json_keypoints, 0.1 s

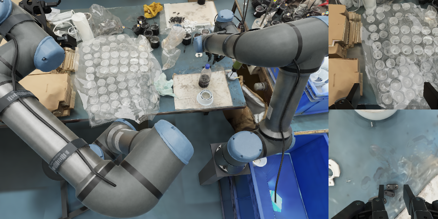R 586 -329 46, 0 0 -100, -75 -66 0, 29. L 373 363 430, 49 0 -87, 0 -100 0, 88. Camera -194 24 961, 46 -3 -89, -9 -100 -1
{"right": {"points": [586.6, -329.4, 165.6, 604.7, -313.3, 45.6, 568.0, -345.5, 45.7]}, "left": {"points": [314.7, 362.8, 535.1, 373.6, 309.0, 430.6, 373.1, 416.6, 430.3]}}

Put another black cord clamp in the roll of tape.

{"right": {"points": [585.6, -329.4, 149.8, 603.7, -313.5, 29.7, 566.8, -345.3, 29.8]}}
